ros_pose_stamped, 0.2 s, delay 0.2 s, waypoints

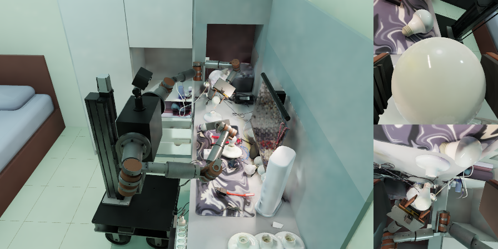R 499 230 143, -9 85 -52, -97 -19 -14, 72. L 495 514 167, -47 -65 -60, -85 17 49, 61. Base. Camera 487 -1271 1157, -10 82 -56, 99 12 0
right_pose: {position: {x: 0.4995, y: 0.2300, z: 0.1432}, orientation: {x: -0.694, y: 0.528, z: 0.337, w: 0.356}}
right_gripper: {position: 0.0716}
left_pose: {position: {x: 0.4953, y: 0.5143, z: 0.1674}, orientation: {x: 0.642, y: -0.623, z: 0.062, w: 0.442}}
left_gripper: {position: 0.0605}
base: {forward: 0.0000, left: 0.0000, turn_left: 0.000}

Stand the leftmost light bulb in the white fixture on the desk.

right_pose: {position: {x: 0.4996, y: 0.2300, z: 0.1433}, orientation: {x: -0.694, y: 0.531, z: 0.334, w: 0.353}}
left_pose: {position: {x: 0.4848, y: 0.5177, z: 0.1565}, orientation: {x: 0.549, y: -0.659, z: 0.124, w: 0.500}}
left_gripper: {position: 0.0548}
base: {forward: 0.0000, left: 0.0000, turn_left: 0.001}
